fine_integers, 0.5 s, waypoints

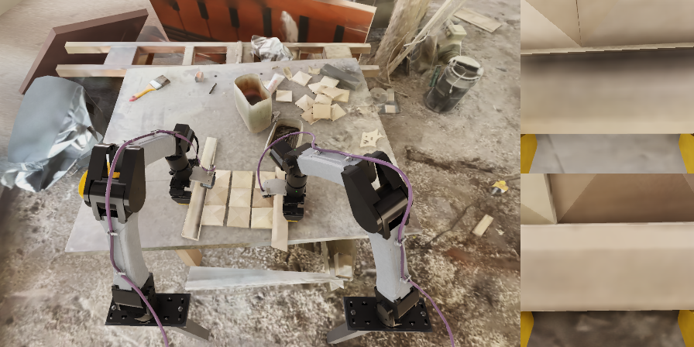R 325 -81 12, 0 3 -100, 100 -5 0, 93. L 379 260 12, 0 -3 -100, -100 8 0, 92. Camera -121 -6 843, 56 3 -83, 2 -100 -2
32515,-8062,1240,-22637,-21465,-379,9290,37945,25966,1244,21205,-22914,320,9199

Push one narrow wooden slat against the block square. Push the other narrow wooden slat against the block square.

32453,-7576,1255,-22671,-21281,-443,9288,37951,24770,1357,21027,-22688,698,9300
